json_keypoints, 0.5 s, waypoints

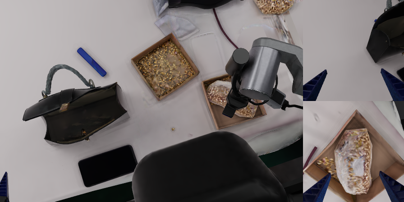R 242 -268 56, -7 -7 -99, -71 71 0, 92. L 240 408 198, 74 -33 -59, -40 -92 2, 103. Camera 140 18 1096, 15 -5 -99, -32 -95 0
{"right": {"points": [250.9, -259.1, 175.1, 281.6, -307.2, 55.6, 202.5, -227.9, 55.9]}, "left": {"points": [150.8, 447.6, 268.5, 215.1, 351.4, 199.0, 264.0, 464.7, 197.1]}}

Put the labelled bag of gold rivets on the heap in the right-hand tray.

{"right": {"points": [251.4, -259.6, 205.9, 286.8, -311.6, 86.5, 199.5, -224.4, 86.4]}}
